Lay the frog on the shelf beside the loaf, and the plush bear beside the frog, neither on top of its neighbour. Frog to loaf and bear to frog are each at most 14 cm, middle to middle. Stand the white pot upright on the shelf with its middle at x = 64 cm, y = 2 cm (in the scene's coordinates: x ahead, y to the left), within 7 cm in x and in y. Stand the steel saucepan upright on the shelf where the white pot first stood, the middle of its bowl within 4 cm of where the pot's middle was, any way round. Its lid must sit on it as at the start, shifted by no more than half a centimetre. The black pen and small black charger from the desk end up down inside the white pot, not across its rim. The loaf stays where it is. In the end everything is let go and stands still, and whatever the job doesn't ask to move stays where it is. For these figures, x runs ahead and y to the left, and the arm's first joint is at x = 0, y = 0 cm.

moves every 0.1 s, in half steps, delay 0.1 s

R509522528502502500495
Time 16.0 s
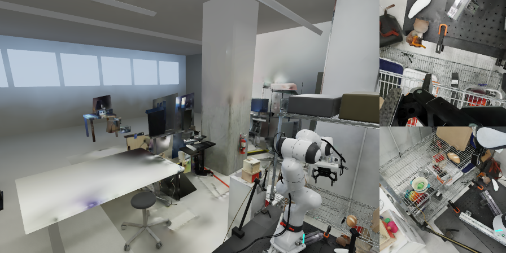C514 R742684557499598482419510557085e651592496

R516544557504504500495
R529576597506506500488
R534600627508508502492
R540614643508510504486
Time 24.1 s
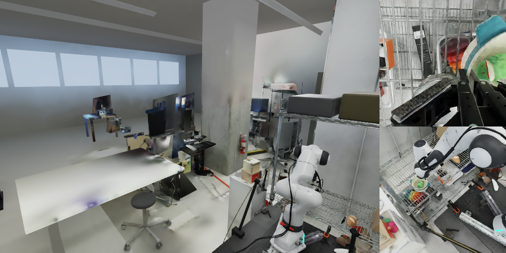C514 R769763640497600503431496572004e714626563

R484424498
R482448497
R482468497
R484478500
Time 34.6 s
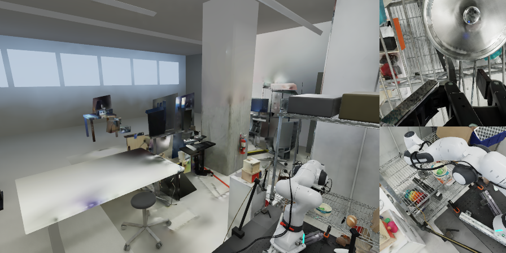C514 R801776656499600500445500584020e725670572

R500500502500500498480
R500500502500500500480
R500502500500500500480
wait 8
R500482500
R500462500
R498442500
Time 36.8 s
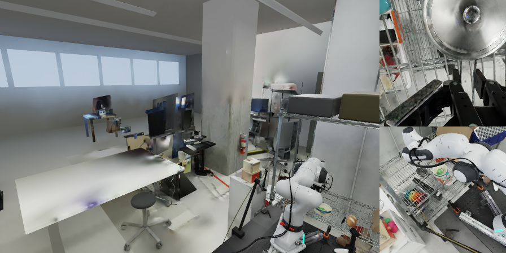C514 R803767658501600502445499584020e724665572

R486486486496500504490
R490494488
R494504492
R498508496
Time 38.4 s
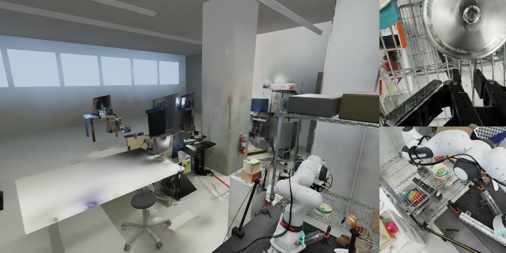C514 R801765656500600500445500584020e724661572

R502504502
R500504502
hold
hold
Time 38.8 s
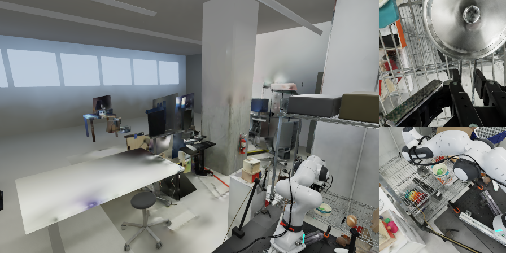C514 R802766656500600500445500584020e724661572

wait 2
R482500503
R466500505
R432500510
R402498509
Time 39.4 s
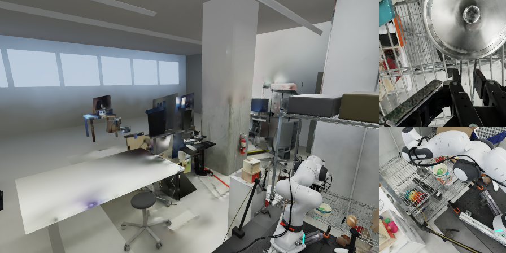C514 R798767659501600501445499584020e722659573

R376490506
R360482502
R366490492
R378502484
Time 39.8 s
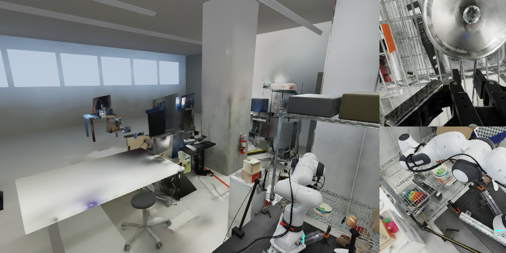C514 R784768664501600502445499584020e718654575

R411520475
R441534472
R467532473
R481526475
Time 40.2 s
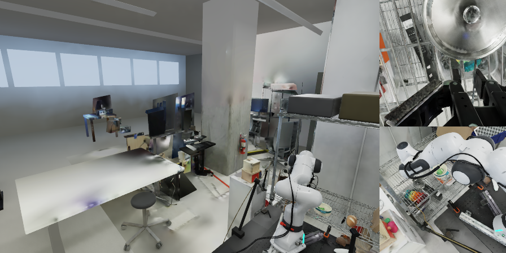C514 R774774663500600501445499584020e714649577

R488514484
R490506488
R490502490
R492500490
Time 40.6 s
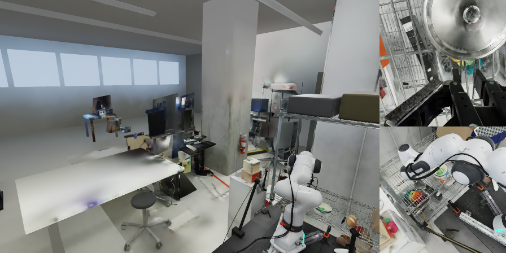C514 R773775662500600500445500584020e714650577

R492500490
R492500490
R492500490498500500525
R492500490498500500525
R492500490498498500525
R494496494498498500517
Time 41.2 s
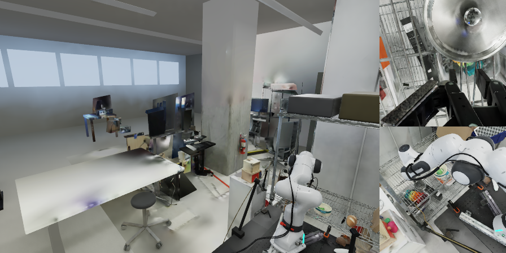C514 R773776661500600500446500584037e714649577

R498490498500498500508
R498490500
R498492500
hold
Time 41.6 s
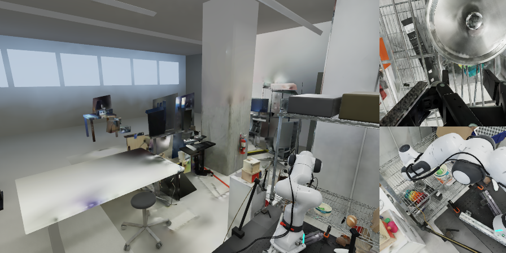C514 R772775661500600500445500584045e714648576

hold
hold
R502504502
R504502502
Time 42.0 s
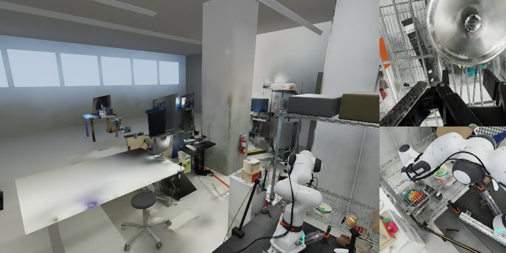C514 R772775660500600500445500584045e714648576

R504502502
R504502502
R502502502
R502502502
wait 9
R502474502
R502444502
R504408490498486500500
R505380474498474500500
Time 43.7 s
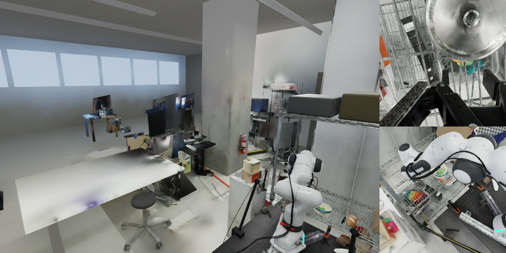C514 R774771662501600501444499583045e714645575

R510392440496452502500
R511416408494436504500
R513448382494426504506
R512470372494422504506
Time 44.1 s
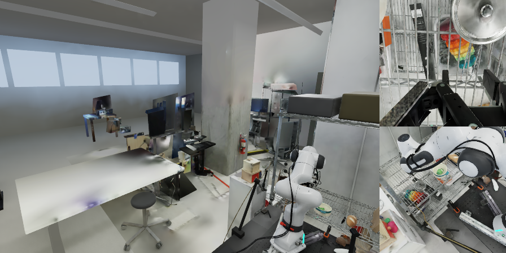C514 R779758656502600502423500563046e716636569

R512480374496418504507
R510480380498418502500
R509478384498416502506
R509476384498416500500
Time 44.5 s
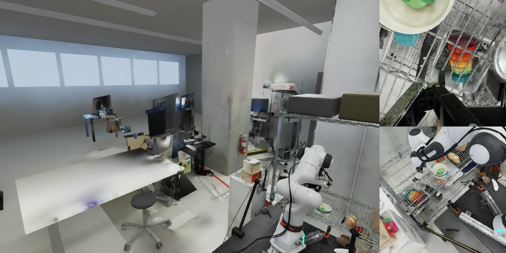C514 R785757638500600500402500521056e721629559

R511474386498416500506
R513474386500416500500
R511474394500422500500
R509476400500428500500
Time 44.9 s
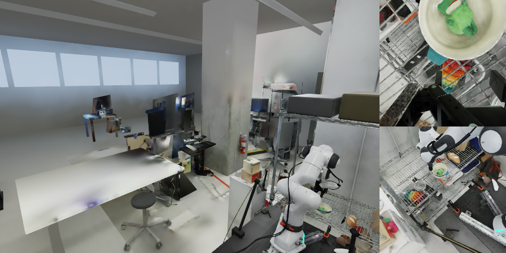C514 R791755623500600500402500479061e725624550

R505478414498438500500
R500480428498446500500
R491484452500466500500
R487486470500482500500
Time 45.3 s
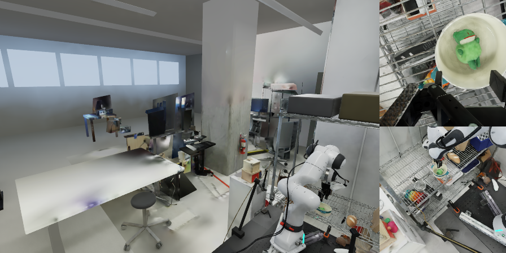C514 R793754614500600500410500456061e726621544

R485488482500492500500
R484490488
R484490490
R486490488
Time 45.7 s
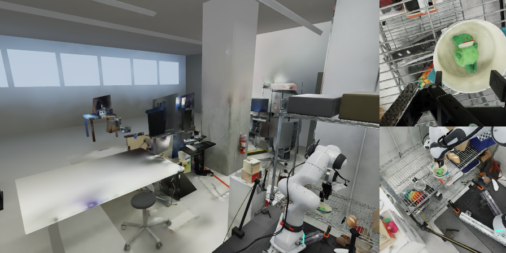C514 R792754613499600500412499453061e726620543

R490490488
R494492490
R498494494
hold
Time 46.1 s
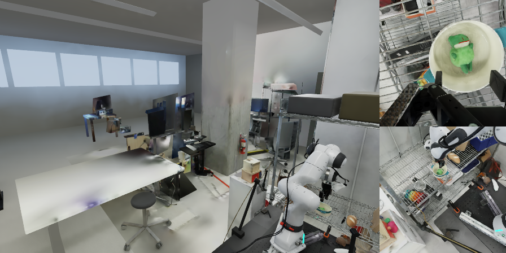C514 R791752612500600500412500453061e725619542

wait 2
R502504502
R502504502
R502504502
R502504502
R500504504
R500504504
R500504504
R498520502500494500500
R496538498500486500500
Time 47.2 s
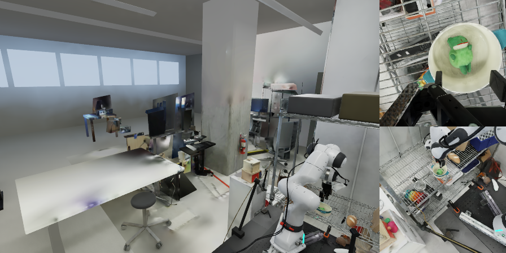C514 R791753612500600500412500453061e725619542

R494564494500476500500
R494582492500470500500
R498588492498474500500
R502586494498482498500
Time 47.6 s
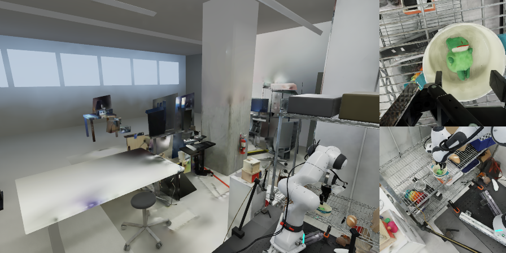C514 R789762610499600501418499443061e728623543

R506572498498490498500
R510560502498494498500
R514544506498494496500
R516534508498496496500
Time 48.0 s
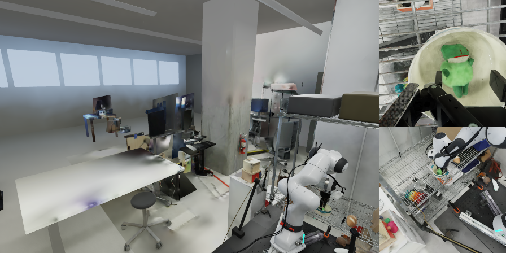C514 R788773609498600501420499440061e731628545

R514524508498496496500
R514518508
R512514508
R512512506
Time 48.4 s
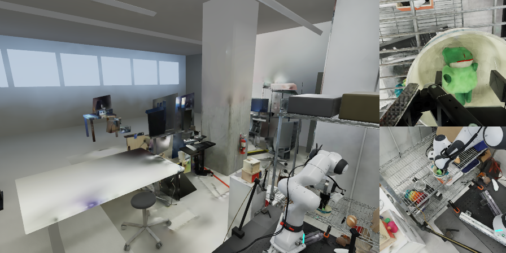C514 R788775609498600501420499440061e732630545

R512510506
R512508506
R512506506
R512506506
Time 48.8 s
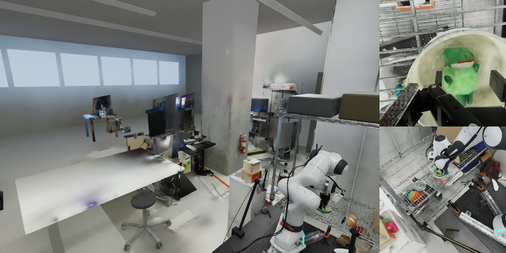C514 R789776610498600501420499440061e732631545

R510506504498496496460
R508506504498498498460
R506504504498500498460
R504502502498500500460
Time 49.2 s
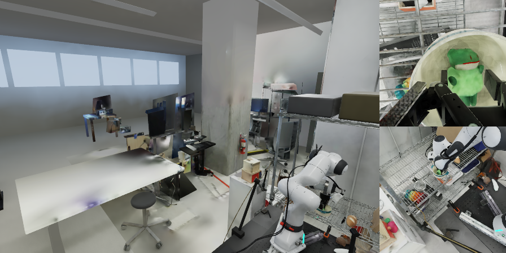C514 R790776610500600500421500439039e733632546

R502500500498502500461
R498500498498502500463
R498498496498502500464
R496498496498502500464
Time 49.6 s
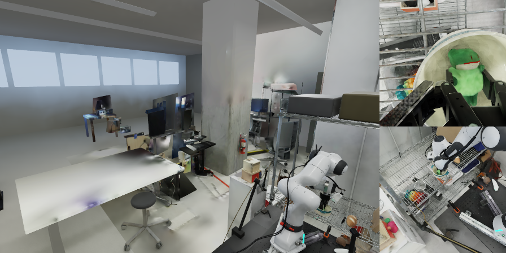C514 R790777611500600500421500439036e733632546

R496498496
R496498496
R496498496
R496498496
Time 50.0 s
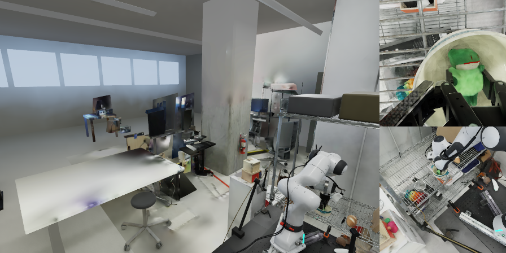C514 R790777610500600500421500439036e732632547

R496498498
R498498498
R498496498
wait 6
R498470498
R498444498
R496408498
R494384500
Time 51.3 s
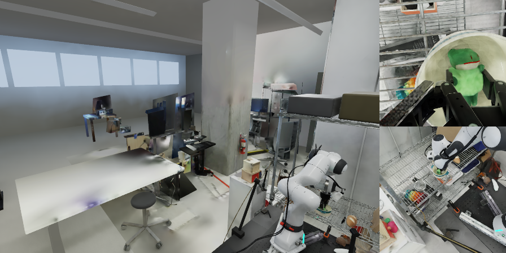C514 R792770610501600498421500439036e730627545

R488382500
R486392498504502504490
R484432496506502506490
R484466496506500506490
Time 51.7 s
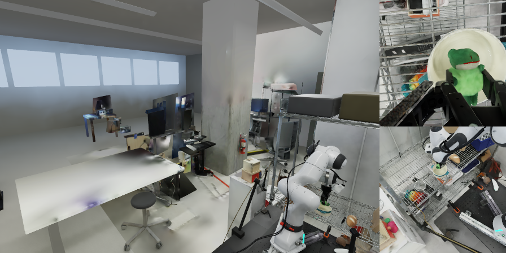C514 R792755611503600497421501439036e726620543

R484492496506500508490
R486504500506498508490
R490506504508498506490
R492502506508498506490
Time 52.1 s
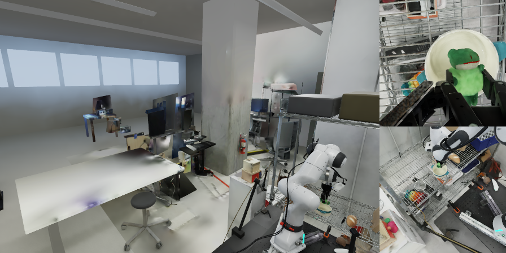C514 R790754609501600497420499439035e725618542

R496502506506498504490
R500502506506500502466
R502502506504500500466
R502502506502500500466
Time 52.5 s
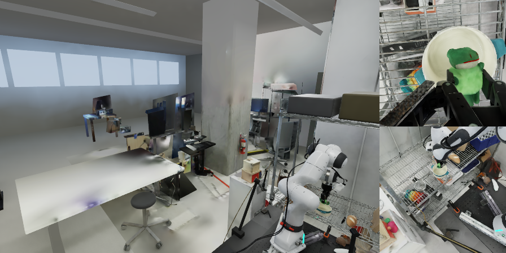C514 R790754609499600499421499439034e725618541

R502502504
R502504504
R502504502
R502504502
R502504502
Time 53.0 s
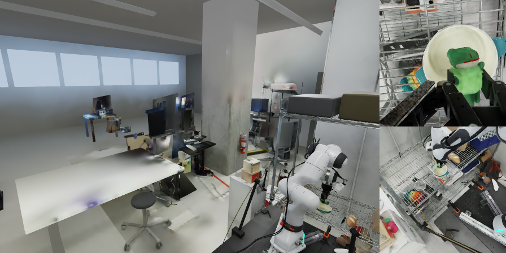C514 R790754610500600500421500439033e725618541

hold
hold
R537500483500506500490
R573500468500510500490
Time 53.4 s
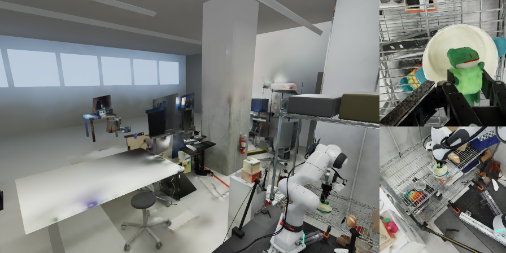C514 R790754610499600500420500439033e726619540

R622502446500518500490
R654504431498522500490
R640546436498522502490
R613586451498522504490
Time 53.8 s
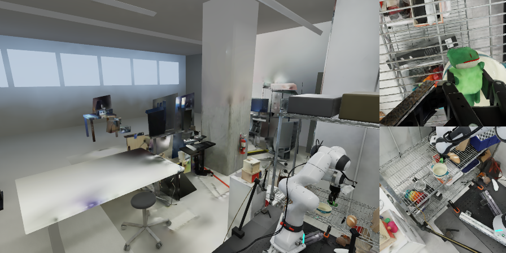C514 R809754600502600501415502448033e731624538

R565616480498514504490
R532628499498508504490
R518608513
R516584514
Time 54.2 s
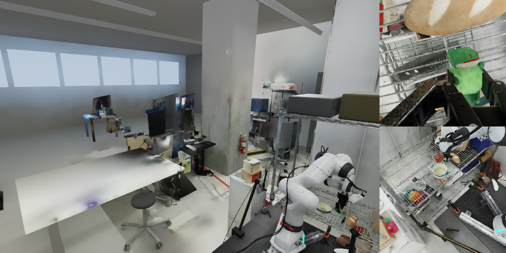C514 R814771596499600501412499453033e738635538

R518546511
R518520509
R518502505494500496490
R514496502494500496490
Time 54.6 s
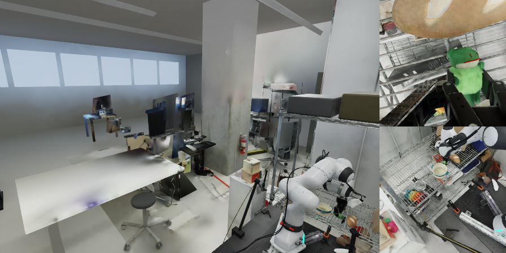C514 R815777597498600502411500454033e740641540

R512498500494500498529
R508500498494500498529
R506500498494500498529
R502502498496500500521
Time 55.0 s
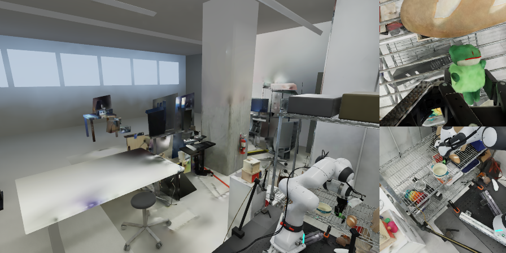C514 R817777598500600501412500453053e740641540

R500502496496500500513
R500500496
R500500496
hold
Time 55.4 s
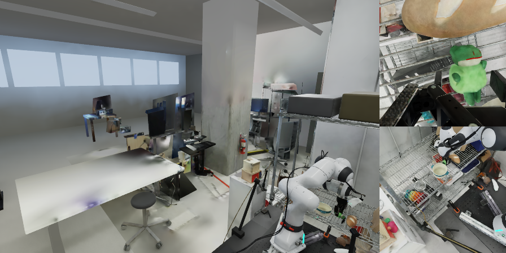C514 R817777597500600500412500453062e740641541

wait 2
R500476500
R498452500
R496404496500502500500
R490362492500504502500
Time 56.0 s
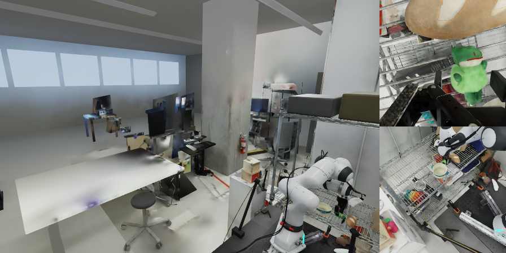C514 R818774597501600499412500453062e738638540

R463350459500520502500
R436354424498538504500
R401396381498556506508
R380432352498568508508
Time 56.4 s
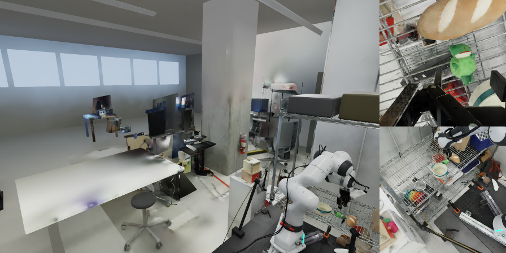C514 R817754592501600497406500467064e733626537

R369464336498576506509
R369482336498580504500
R369488340500582502506
R368488346500582502500
